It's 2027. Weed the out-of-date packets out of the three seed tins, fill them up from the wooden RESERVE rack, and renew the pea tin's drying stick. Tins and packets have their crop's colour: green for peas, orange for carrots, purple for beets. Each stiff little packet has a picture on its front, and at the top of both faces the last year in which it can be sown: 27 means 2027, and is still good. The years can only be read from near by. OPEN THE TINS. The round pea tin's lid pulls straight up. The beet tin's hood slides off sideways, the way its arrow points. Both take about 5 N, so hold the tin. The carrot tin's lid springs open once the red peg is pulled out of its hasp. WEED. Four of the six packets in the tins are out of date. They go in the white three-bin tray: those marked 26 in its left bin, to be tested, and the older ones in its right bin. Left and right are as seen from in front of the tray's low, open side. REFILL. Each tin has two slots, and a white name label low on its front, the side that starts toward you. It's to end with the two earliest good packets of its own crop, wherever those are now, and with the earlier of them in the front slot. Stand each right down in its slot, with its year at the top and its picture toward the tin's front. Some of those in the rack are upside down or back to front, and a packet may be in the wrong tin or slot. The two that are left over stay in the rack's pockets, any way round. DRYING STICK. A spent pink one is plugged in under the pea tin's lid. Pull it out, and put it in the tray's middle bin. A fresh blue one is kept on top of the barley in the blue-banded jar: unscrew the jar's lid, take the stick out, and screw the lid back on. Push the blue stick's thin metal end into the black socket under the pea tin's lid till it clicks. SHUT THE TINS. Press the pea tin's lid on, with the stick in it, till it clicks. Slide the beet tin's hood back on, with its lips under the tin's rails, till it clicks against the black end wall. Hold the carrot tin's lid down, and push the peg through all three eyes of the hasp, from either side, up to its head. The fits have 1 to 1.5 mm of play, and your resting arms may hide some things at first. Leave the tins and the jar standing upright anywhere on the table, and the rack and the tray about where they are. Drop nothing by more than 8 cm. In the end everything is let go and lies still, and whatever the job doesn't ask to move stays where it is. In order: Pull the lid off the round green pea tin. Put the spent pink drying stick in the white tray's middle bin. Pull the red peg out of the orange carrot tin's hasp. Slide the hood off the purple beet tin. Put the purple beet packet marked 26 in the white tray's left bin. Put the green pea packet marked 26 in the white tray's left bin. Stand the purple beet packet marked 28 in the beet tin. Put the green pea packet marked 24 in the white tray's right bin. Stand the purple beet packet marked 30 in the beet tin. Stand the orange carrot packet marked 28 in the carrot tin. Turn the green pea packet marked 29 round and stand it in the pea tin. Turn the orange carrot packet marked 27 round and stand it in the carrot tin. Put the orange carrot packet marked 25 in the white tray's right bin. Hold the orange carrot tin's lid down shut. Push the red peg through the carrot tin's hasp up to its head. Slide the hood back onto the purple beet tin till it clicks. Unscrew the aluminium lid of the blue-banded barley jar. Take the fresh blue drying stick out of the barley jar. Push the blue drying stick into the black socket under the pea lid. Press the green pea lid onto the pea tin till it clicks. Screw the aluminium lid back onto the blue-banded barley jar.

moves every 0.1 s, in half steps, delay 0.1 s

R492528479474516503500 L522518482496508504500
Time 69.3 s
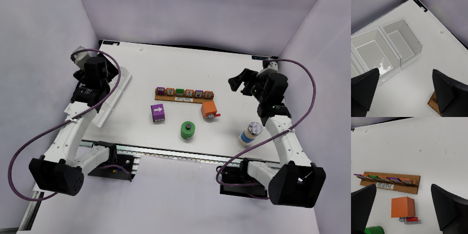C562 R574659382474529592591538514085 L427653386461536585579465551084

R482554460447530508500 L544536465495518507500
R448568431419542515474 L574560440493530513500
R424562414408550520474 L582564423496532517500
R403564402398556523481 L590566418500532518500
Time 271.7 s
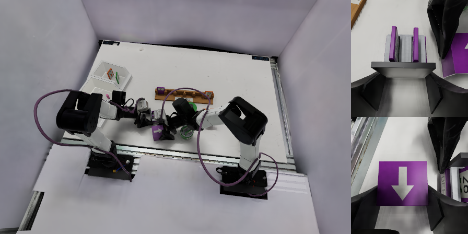C562 R486713340415549482481503598062 L478715364592538514515499401062

R584368513507488505490
R586362533511488511490
R571412557507494509490
R558464568500498504490
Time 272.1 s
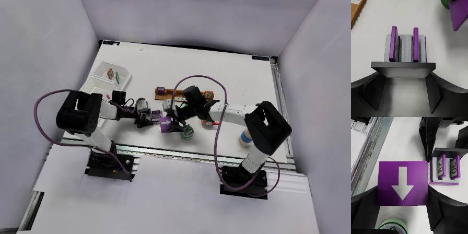C562 R497693348413547486481495598062 L478715364592538514515499401062

R534522569494498501490
R512556571492498501490
R498570559492498501490
R491562549494498503490
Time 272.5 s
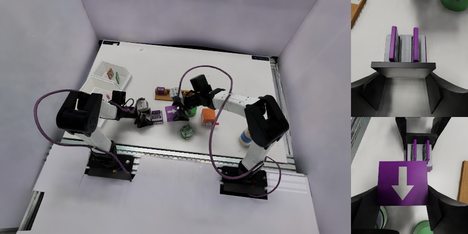C562 R502700360414549486484499599062 L478715364592538514515499401062

R480538540501498508490
R470520541505498511490
R465506526505496511490
R461498512503496510490
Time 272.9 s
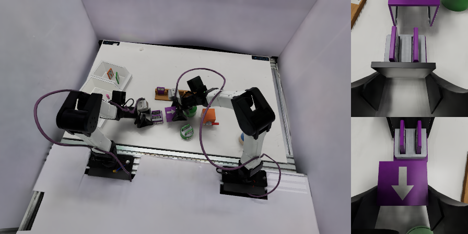C562 R500708365414550486484501599062 L478715364592538514515499401062

R468488503503496510490
R476486499501498508490
R484486498501498508490
R488488501499500506490
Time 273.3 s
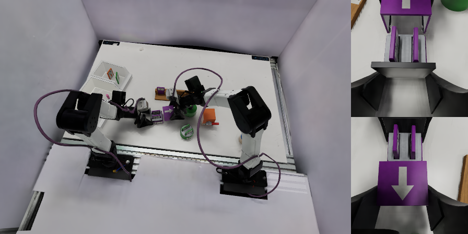C562 R497708366414549486483499599062 L478715364592538514515499401062

R490490501499500506490
R490490499499500506490
R492490499
R494494497
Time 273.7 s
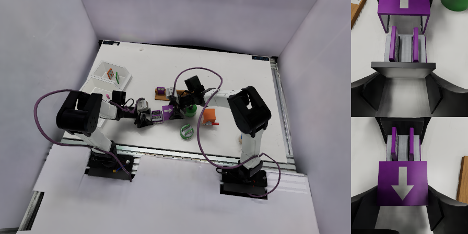C562 R497707367413548487484499599062 L478715364591538514515499401062

R495496494
R497500494
R500502496
R502502496
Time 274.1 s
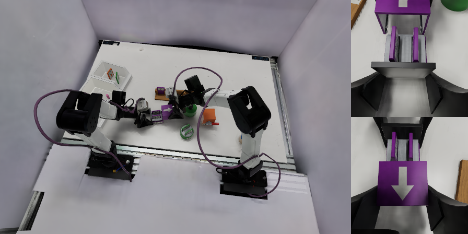C562 R496706366412546486484498599062 L478715364591538514515499401062

R504504498
R504504498
R504504498
R504504498
R504504498
R504504498
R504504498
R504504498
R504504498
R502502500
R502502500
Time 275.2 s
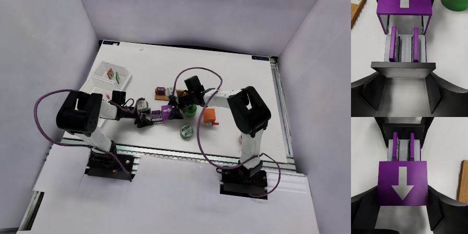C562 R496707366412546486484499599062 L478715364591538514515499401062

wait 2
R498500500
R494502499
R490502497
R485502496
R486502498
R490502499
R490500501
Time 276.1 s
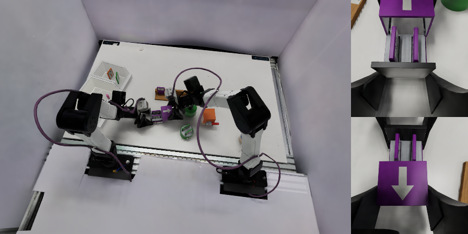C562 R495707365412546485483499599062 L478715364591538514515499401062

R490500501
R490500501
R492502503
R492500503
R494500501
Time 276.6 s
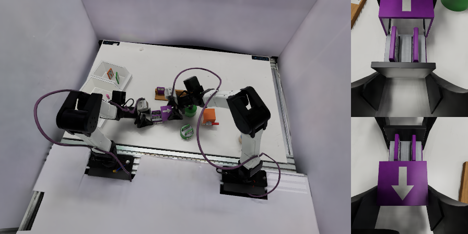C562 R495707365412546486483499599062 L478715364591538514515499401062

R496500500
hold
hold
hold
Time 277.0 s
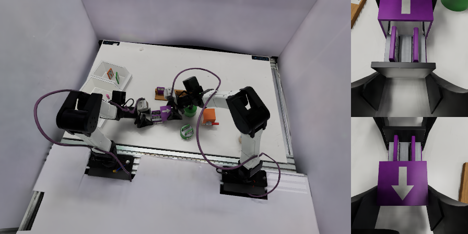C562 R494707365412546486484499599062 L478715364591538514515499401062

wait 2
R502502502498500502490
R504504504496500504490
R506510503494502505490
R510514503494502505490
R512512503
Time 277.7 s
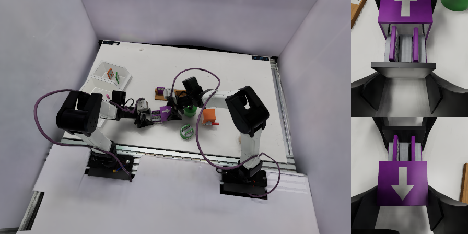C562 R493708366412545486484500599062 L478715364591538514515499401062

R514512502
R512512501
R512512499
R504508498496504498490
